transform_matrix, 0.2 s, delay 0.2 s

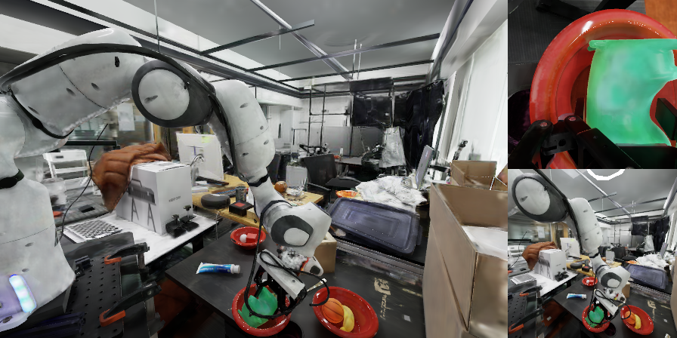R 492 -158 48, -40 22 -89, -19 93 31, 71. Camera 169 -563 574, 56 80 -20, 82 -57 0
matrix: -0.898 -0.193 -0.396 0.492 -0.296 0.930 0.219 -0.158 0.326 0.314 -0.892 0.048; gripper: 0.071

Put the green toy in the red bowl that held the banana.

matrix: -0.901 -0.190 -0.391 0.495 -0.297 0.926 0.233 -0.155 0.318 0.325 -0.891 0.054
